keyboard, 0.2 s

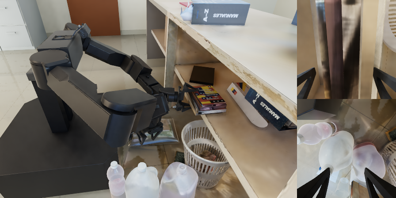R -6 606 568, -11 99 -8, 80 14 58, 60. L 240 540 796, 99 4 -9, -4 100 1, 99. Camera 573, 0 56 83, 100 0 0

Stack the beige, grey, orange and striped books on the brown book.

L> a1 r1 x40
